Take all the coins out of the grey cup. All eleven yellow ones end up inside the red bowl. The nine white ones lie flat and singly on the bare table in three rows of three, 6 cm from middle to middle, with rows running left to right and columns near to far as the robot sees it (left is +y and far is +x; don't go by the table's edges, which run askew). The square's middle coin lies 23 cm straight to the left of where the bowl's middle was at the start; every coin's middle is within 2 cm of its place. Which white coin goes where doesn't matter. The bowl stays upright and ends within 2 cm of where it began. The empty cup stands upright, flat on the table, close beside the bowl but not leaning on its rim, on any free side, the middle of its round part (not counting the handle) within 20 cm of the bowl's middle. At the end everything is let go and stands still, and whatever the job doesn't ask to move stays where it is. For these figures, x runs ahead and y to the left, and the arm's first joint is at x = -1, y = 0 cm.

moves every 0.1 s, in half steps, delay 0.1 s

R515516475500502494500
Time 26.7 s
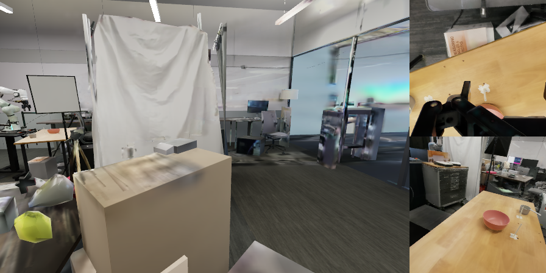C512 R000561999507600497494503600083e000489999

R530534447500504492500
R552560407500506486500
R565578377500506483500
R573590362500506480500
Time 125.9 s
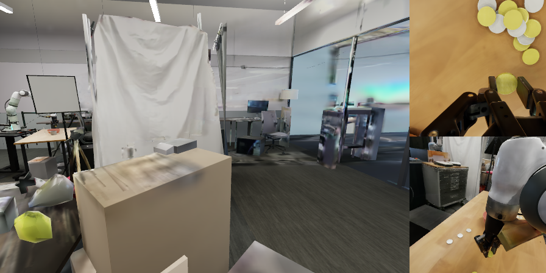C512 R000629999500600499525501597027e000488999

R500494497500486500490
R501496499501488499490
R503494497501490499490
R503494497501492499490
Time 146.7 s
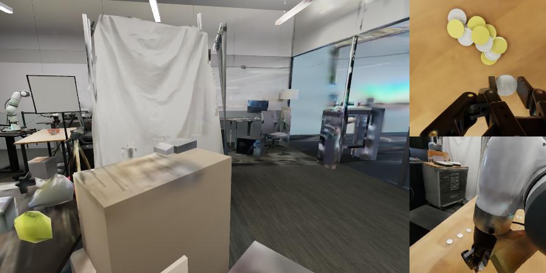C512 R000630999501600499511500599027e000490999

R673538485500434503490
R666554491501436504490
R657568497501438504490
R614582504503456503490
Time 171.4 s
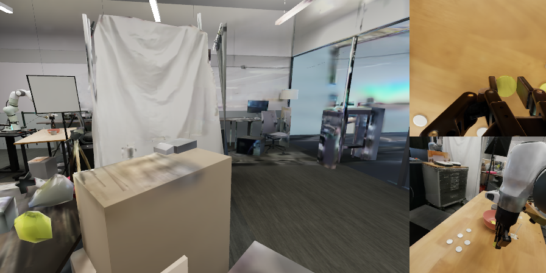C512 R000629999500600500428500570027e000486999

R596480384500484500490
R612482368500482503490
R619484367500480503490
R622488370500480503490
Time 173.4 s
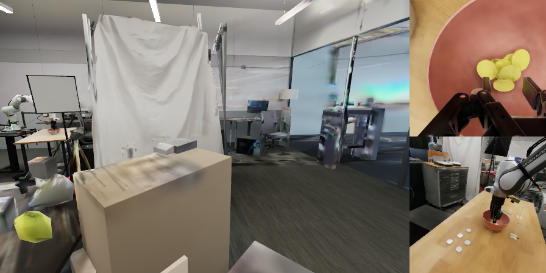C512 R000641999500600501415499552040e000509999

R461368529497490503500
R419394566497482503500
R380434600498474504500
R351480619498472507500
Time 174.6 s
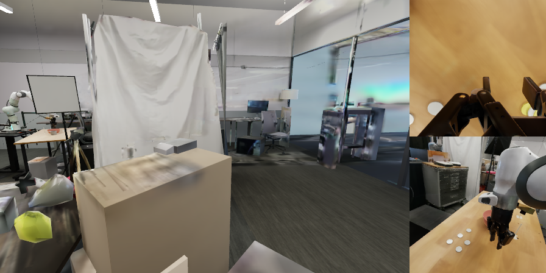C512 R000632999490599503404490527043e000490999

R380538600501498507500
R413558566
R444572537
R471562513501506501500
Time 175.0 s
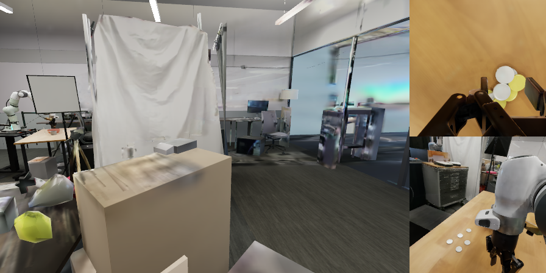C512 R000638999487599503404486523046e000490999

R489548500500508500500
R497530497500506500500
R500518497499506499500
R501512501
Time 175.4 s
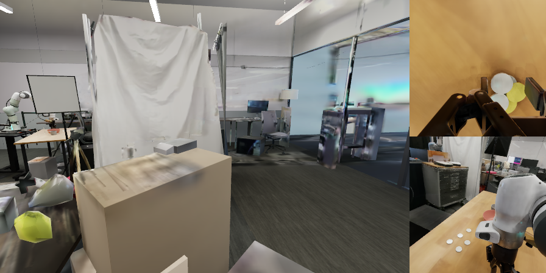C512 R000646999486599504404485524046e000493999

R501512501
R501512501
R501514501
R501510501
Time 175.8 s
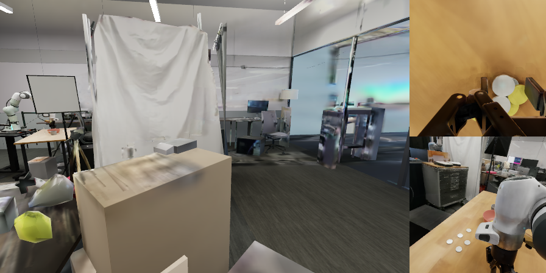C512 R000647999486599504404485524046e000494999

R501508501
R501504501
hold
hold
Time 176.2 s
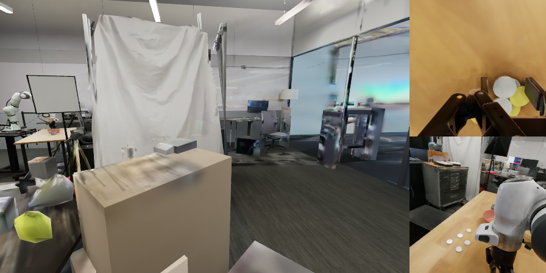C512 R000648999486599504404485524046e000495999

hold
hold
hold
hold
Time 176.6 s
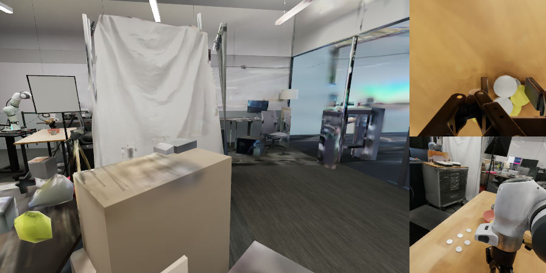C512 R000648999486599504404486525046e000495999

hold
hold
hold
R499498499499500493500
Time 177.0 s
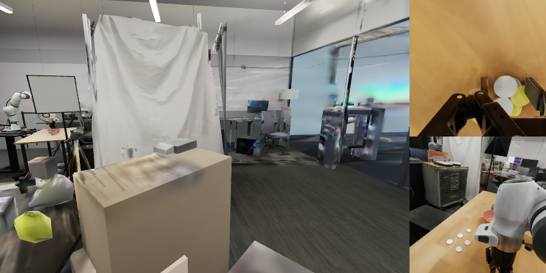C512 R000648999487599503404486526046e000495999

R499498499498500486500
R496498498496500487500
R489498497496500493500
R489498497499500496460
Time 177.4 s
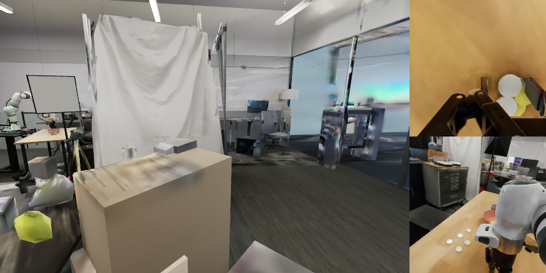C512 R000649999492600502404492526046e000495999

R489498497500500500460
R490498498500500500460
R492500494500500500466
R499472490500508500474
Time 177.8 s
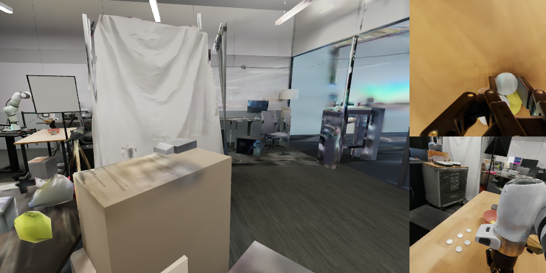C512 R000648999493600501404493525027e000494999

R503438489500514500474
R525422479497546497474
R540412470496574496490
R550418466496596496490
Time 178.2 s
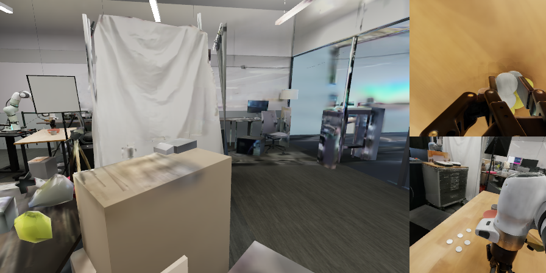C512 R000643999496600502407495538027e000492999

R552430467496604496490
R543444478497592500490
R533456485499580501490
R514470495500552503490
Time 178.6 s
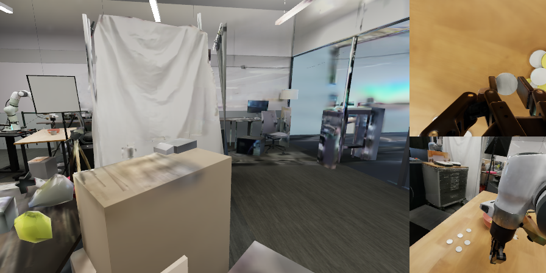C512 R000635999501600500436501577027e000488999

R501480501501530504490
R490484504501514507490
R487486504501508507490
R487486504501504507490
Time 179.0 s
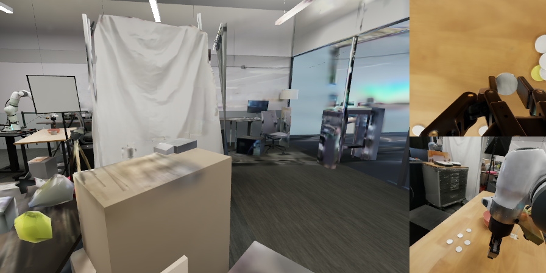C512 R000633999502600499449502586027e000488999

R487486504503504506490
R490488504
R491490503
R494492500
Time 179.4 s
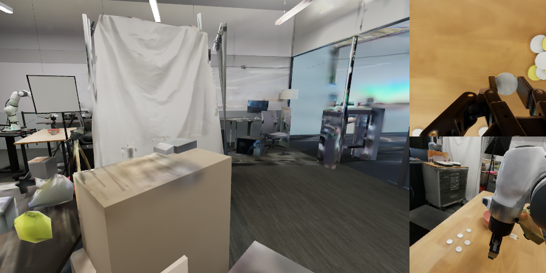C512 R000632999500600500451500587027e000488999

R496498498
hold
R497502497
R497502497
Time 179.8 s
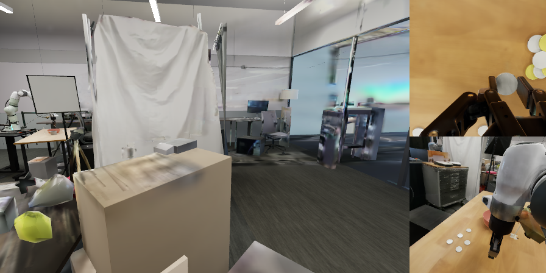C512 R000631999500600500451500587027e000487999

hold
hold
hold
hold
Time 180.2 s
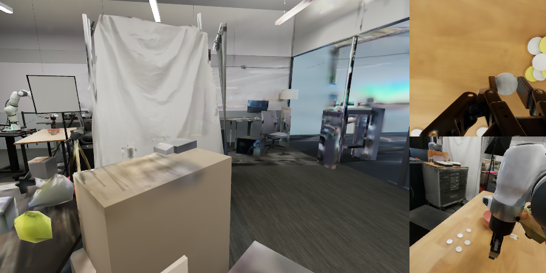C512 R000631999499600500450500587027e000487999

hold
R529504489500504500490
R551506479500508500490
R594514463500512500490
R629524452500516500490
R653536446499520501490
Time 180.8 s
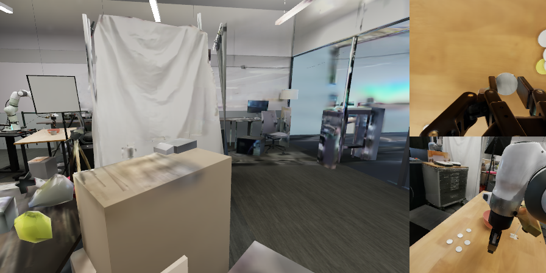C512 R000630999501600500454500589027e000489999

R663544445500520503490
R657564453500520503490
R650578460500518503490
R612596476498512504490
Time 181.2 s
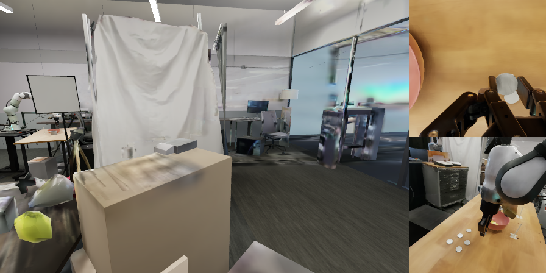C512 R000632999501600500463500593027e000497999

R577606491498508504490
R547590503
R528568506
R522546506
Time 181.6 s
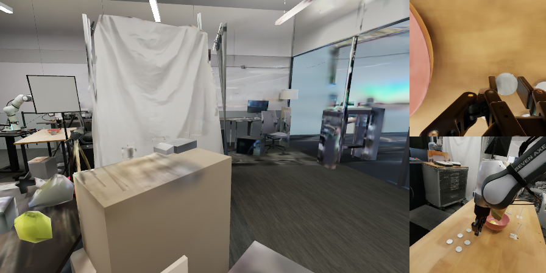C512 R000643999500600500467500594027e000508999

R518532505
R515526505
R514526503
R511524503
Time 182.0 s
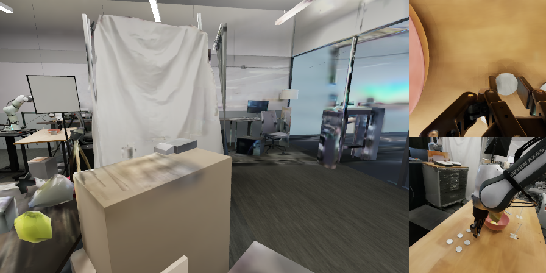C512 R000646999500600500467500594027e000511999

R511524503
R511524503500502500514
R511524503500502500514
R511520503500502500514
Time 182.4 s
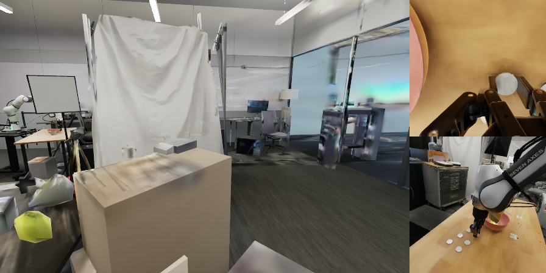C512 R000646999500600500467500594030e000512999

R508514503500502500507
R506478503
R500442503
R458424520500508500500
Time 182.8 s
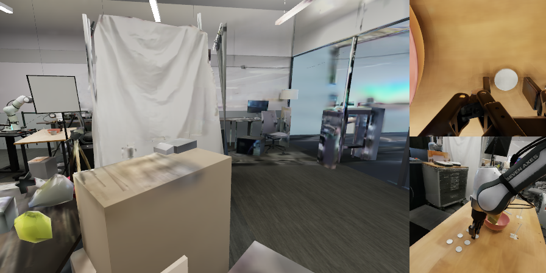C512 R000648999500600500467500594041e000513999

R411414537500512503500
R361432557500516503500
R327450568500518503500
R312466569499520501500
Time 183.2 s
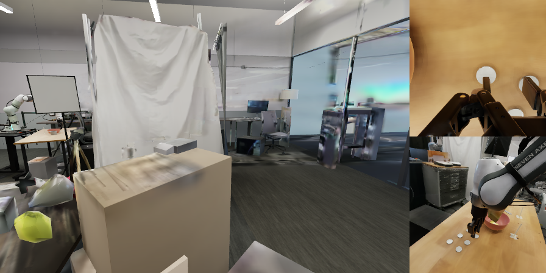C512 R000641999500600500471500596041e000506999

R306476563499522501500
R308478556499522499505
R312476552499522499505
R319482548499522499505
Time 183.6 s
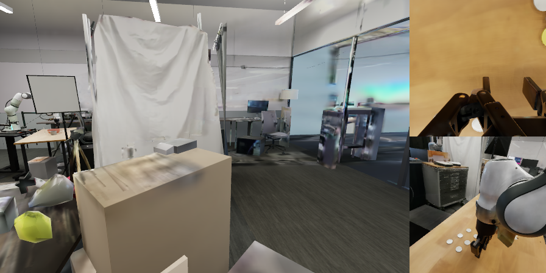C512 R000640999499600500480499598043e000496999

R326490547499520499500
R366512528500516497500
R405534510500512497500
R444534493500508497500
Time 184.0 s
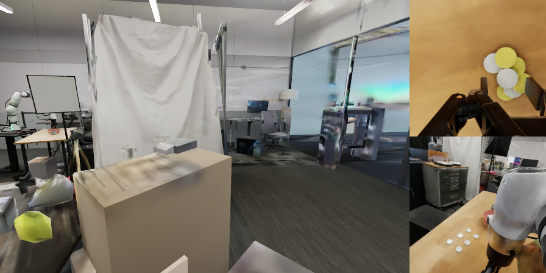C512 R000643999499600500488500599046e000491999

R471528487499506499500
R483520488
R487512493
R489508497
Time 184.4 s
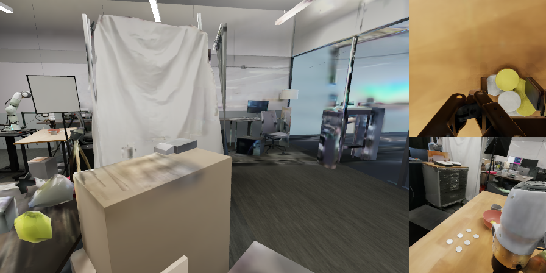C512 R000648999499600500490500599046e000492999

R490506498
R490504498
R490502498
R490502498
R490502498
R490502498
R490502498
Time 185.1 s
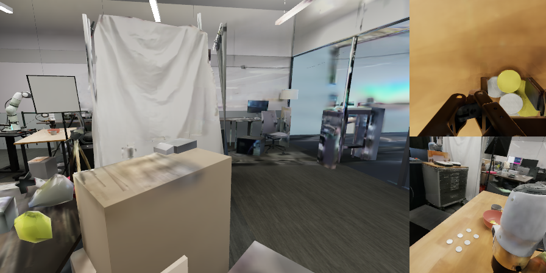C512 R000649999499600500490500600046e000493999

R490502498
R490502498
R490502498
R490502498
R490502498
R490502498
R490502498
R490496498
R490492498
R490492498499500499460
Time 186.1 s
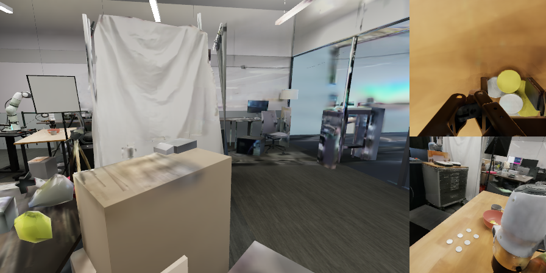C512 R000649999500600500491500600046e000493999

R490494498499500499460
R489494497500500500460
R489496491499500501466
R490466484499500501474
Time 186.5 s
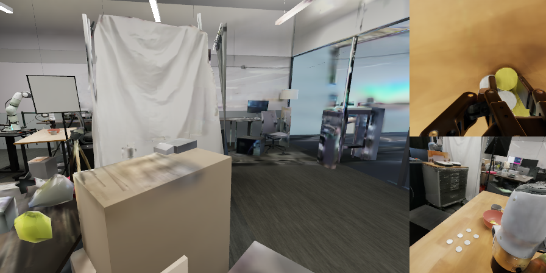C512 R000648999501600501491499600027e000493999

R492436483499500501474
R517408457499500501474
R543384435
R553388425
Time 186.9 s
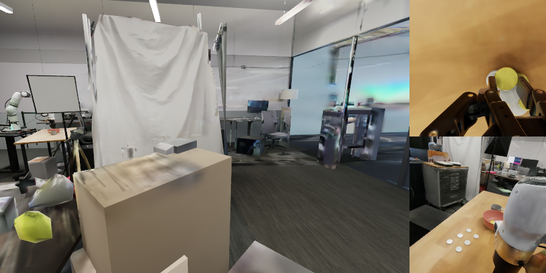C512 R000643999501600500493500600027e000490999

R553402422500494503490
R532432447500492503490
R515458472499490501490
R503476494499490501490
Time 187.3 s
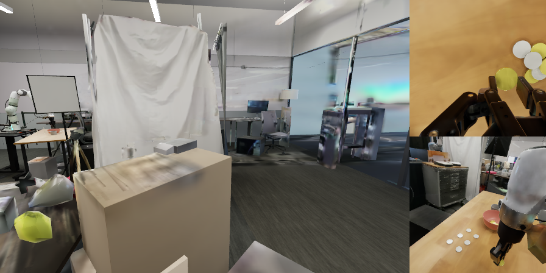C512 R000632999501600500495500600027e000485999

R497484503499490501490
R497484503499490501490
R497484500499490501490
R500484500499492501490
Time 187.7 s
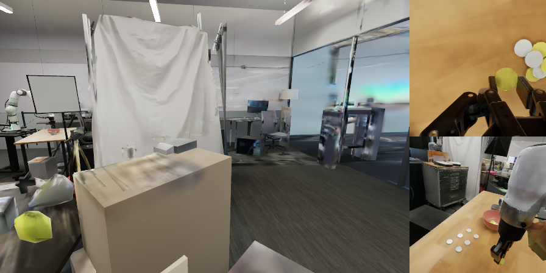C512 R000631999500600500494500600027e000484999

R500486500
R503490500
R503496500
hold
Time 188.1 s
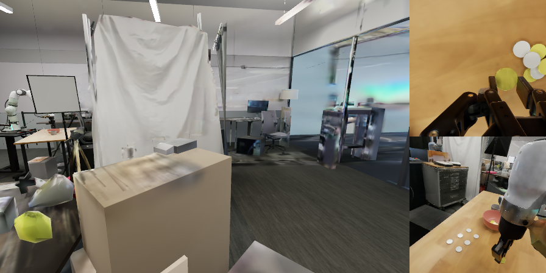C512 R000629999500600500491500600027e000483999

R503502497
R503504497
hold
hold
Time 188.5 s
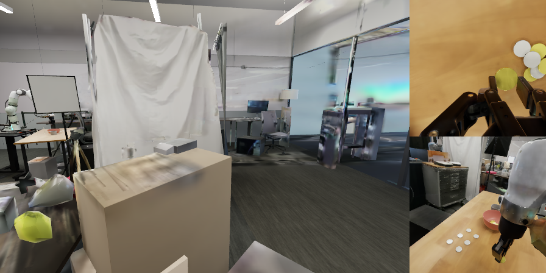C512 R000629999500600500491500600027e000483999

hold
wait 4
R520500475500494500490
R542496449500488500490
R574490410500480500490
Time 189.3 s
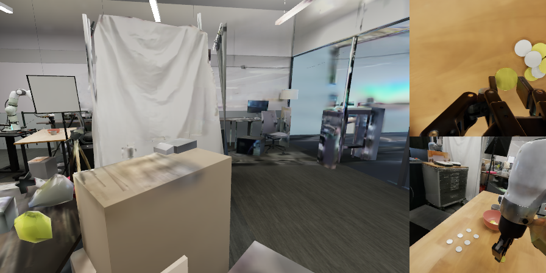C512 R000629999500600500489500599027e000483999

R598486382500474500490
R611484367500472500490
R614486364501470501490
R615488368501468501490
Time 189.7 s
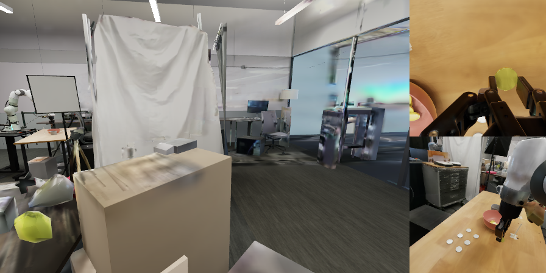C512 R000625999501600500477501597027e000485999

R615490374501468501490
R616490378501466501490
R619492381501466501490
R616512390504468502490
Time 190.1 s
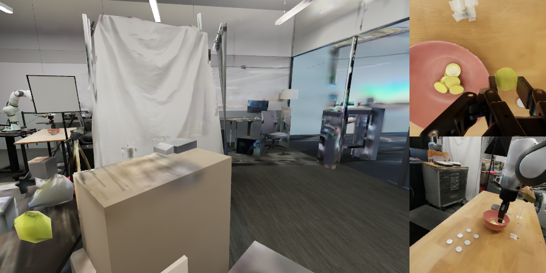C512 R000622999500600499461501592027e000489999

R613534395504472502490
R584582434504480502490
R556620472504488502490
R532630505506494500490
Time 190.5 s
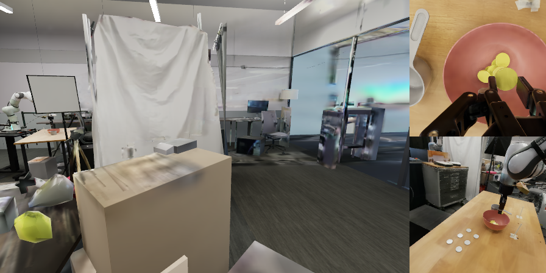C512 R000626999499600498448501586027e000498999

R525620520
R524576519504500496490
R521538513503502494490
R521508508504502493514
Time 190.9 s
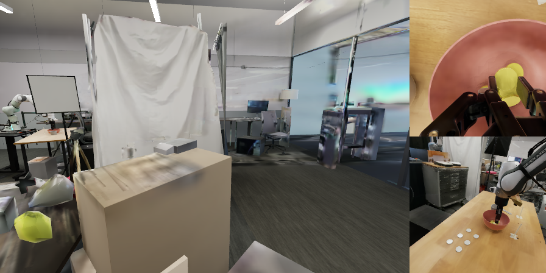C512 R000642999497600498446500584027e000508999

R518496508504502493514
R514496509504502493514
R511498509504502496507
R507466507
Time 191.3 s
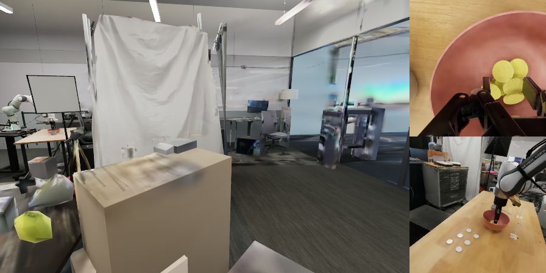C512 R000643999498600499446500584041e000509999

R503434506
R484396524501490499500
R458368543501480501500
R416398583500460503500
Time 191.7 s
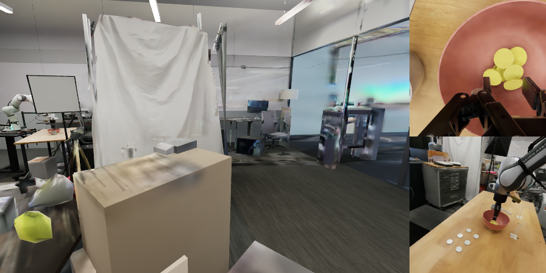C512 R000635999501600500445500583040e000505999

R380440614498446504500
R354484631496444504500
R347510632494450503500
R350518626494460500500
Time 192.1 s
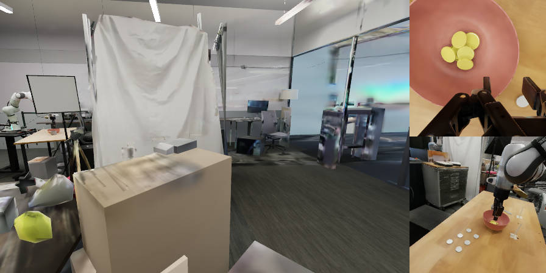C512 R000626999500600503427498568040e000495999

R354518619494468500500
R358512615494474497500
R361510615494478497500
R364508618494482497505
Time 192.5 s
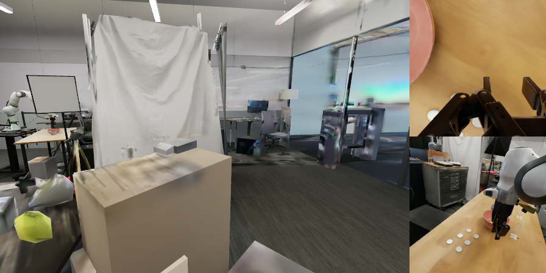C512 R000632999498600502416497554040e000490999

R365508620494484497505
R376524610494486497505
R386540600496486496500
R419560563496492496500
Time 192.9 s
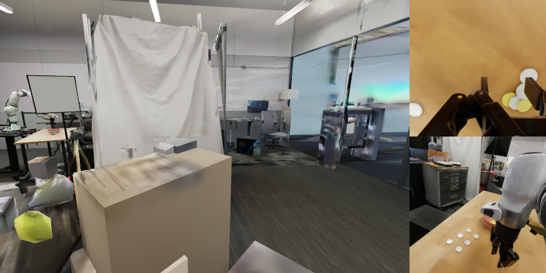C512 R000636999498600502411497545046e000488999

R451576533496496496500
R479568507
R494554494
R502536493
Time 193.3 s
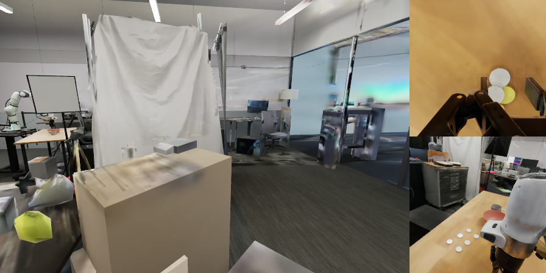C512 R000645999499600502409498541046e000490999

R504522496
R506514500
R504512502
R504510502
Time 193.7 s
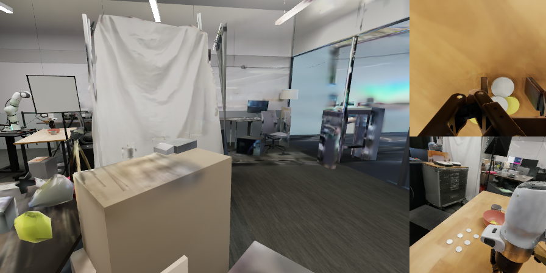C512 R000648999499600502409498541046e000492999

R503508500
R503506500
R501506501
R501504501
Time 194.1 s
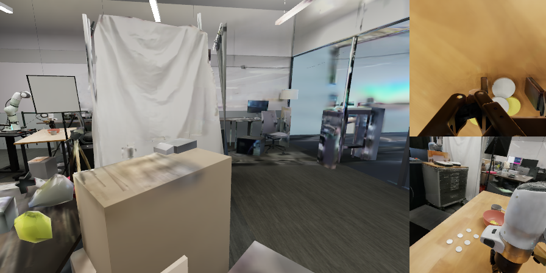C512 R000649999499600502409498541046e000493999

R501504501
R501504501
hold
hold
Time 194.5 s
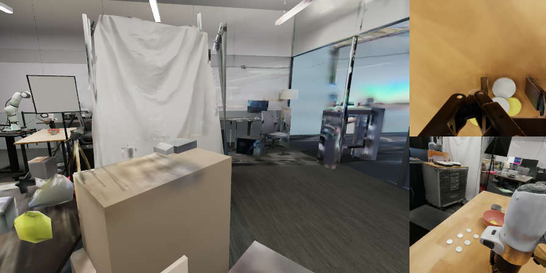C512 R000649999500600500409500542046e000493999

hold
hold
hold
hold
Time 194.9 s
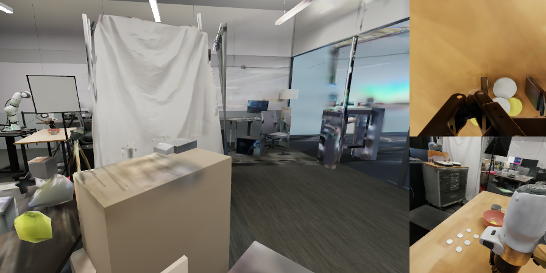C512 R000649999500600500409500542046e000493999

hold
R500500500500500500460
R500500500500500500460
R500500500500500500460
R497502497499500501466
